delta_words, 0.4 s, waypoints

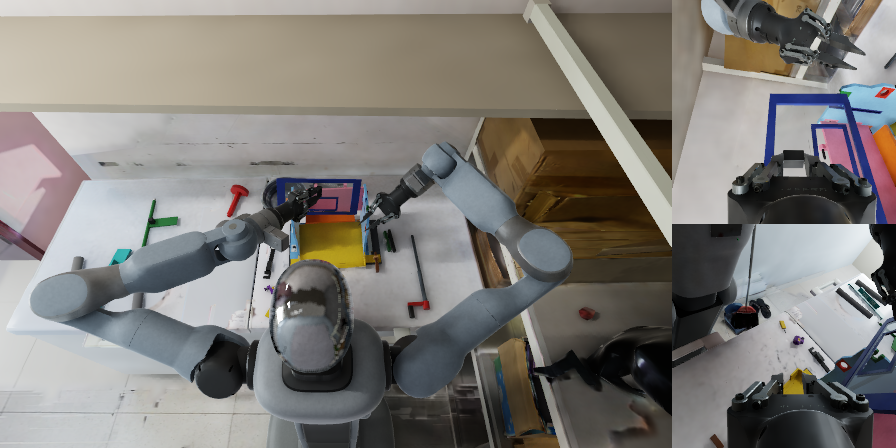R 77 885 591, -68 69 -25, -65 -39 66, 22. L -56 796 652, 63 27 73, -9 96 -27, 25. Camera 1177, -1 83 56, 100 1 0

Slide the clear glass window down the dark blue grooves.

R down 1 tipaway 0 open 1 L right 20 up 6 away 33 tipaway 12 cw 1 tipright 3 close 25
